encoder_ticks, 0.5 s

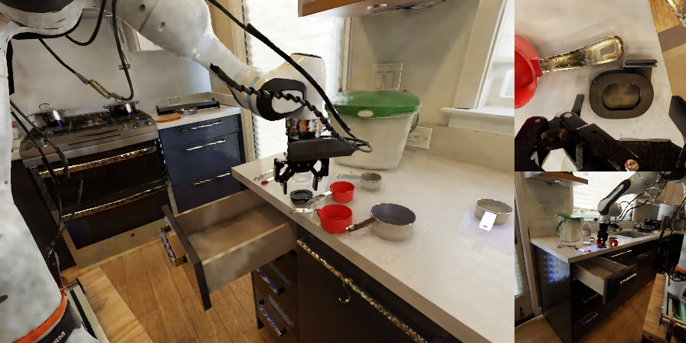R joints 4 16 -18 -115 15 131 -76, 589 -121 26, 3 8 -100, -79 61 2, 82. Camera 80 -479 372, 64 65 -41, 69 -72 -8
2091,2231,1845,740,2214,3540,1188,82

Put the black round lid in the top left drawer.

2090,2250,1848,731,2223,3580,1191,81
